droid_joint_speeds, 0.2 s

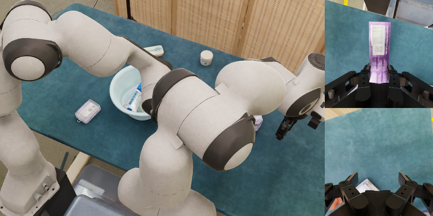R joints -1 -1 -26 -135 -1 134 33, 441 -481 204, 0 -1 -100, -97 26 0, 85. L joints -23 15 -31 -132 13 144 59, 306 -178 117, 0 0 -100, -23 97 0, 30. Camera -314 -382 1256, 51 24 -82, 42 -91 0

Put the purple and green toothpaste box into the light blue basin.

[0.00, 0.00, 0.00, 0.00, 0.00, 0.00, 0.00, 0.00, 0.05, -0.15, -0.05, 0.00, -0.14, -0.12, 0.10, 1.00]
